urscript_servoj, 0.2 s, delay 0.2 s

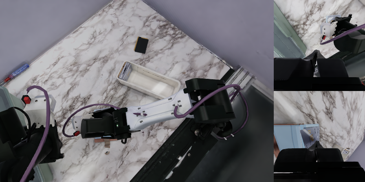R joints 52 115 78 -22 26 -16, 338 -6 42, 61 8 -78, 70 -52 49, 0. L joints -25 98 108 -76 6 14, 320 152 243, 32 -26 -91, -64 -77 -1, 0. Camera 149 3 752, 21 -22 -95, -72 -69 0
servoj([0.9089, 2.0153, 1.3583, -0.3912, 0.4610, -0.2745]) # right
rq_move(255) # right
servoj([-0.4319, 1.7032, 1.8888, -1.3225, 0.1124, 0.2421]) # left
rq_move(255) # left

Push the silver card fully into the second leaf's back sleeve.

servoj([0.7762, 2.1212, 1.6656, -0.6957, 0.0564, -0.1804]) # right
rq_move(139) # right
rq_move(254) # left
